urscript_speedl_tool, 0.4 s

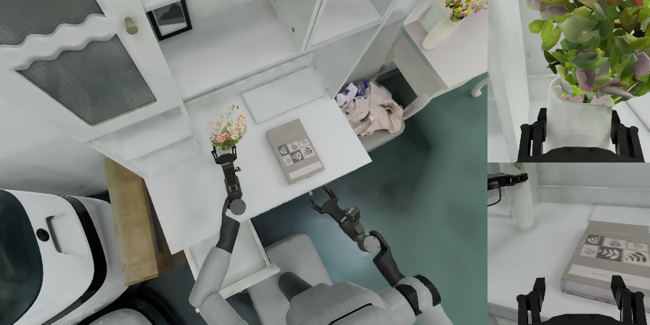R 318 1073 166, -65 9 76, 76 0 65, 71. L -73 1028 361, -25 0 97, 97 0 25, 62. Camera 1200, 1 96 27, 100 -1 0

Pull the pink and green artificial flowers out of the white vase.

speedl(in_tool([0.020, -0.011, 0.025, 0.03, 0.02, 0.01]), a=5) # right
rq_move(1) # right
speedl(in_tool([0.005, -0.001, 0.001, 0.00, 0.00, 0.00]), a=5) # left
rq_move(181) # left
